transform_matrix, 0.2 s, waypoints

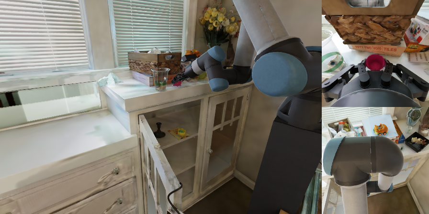R 583 -53 416, 82 -5 -57, -6 -100 0, 53. Camera -3 688 637, 64 -67 -38, -72 -70 0
matrix: 0.573 -0.058 0.818 0.583 -0.031 -0.998 -0.049 -0.053 0.819 0.003 -0.573 0.416; gripper: 0.053

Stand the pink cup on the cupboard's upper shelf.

matrix: 0.574 -0.057 0.817 0.574 -0.031 -0.998 -0.048 -0.053 0.819 0.002 -0.574 0.423; gripper: 0.013
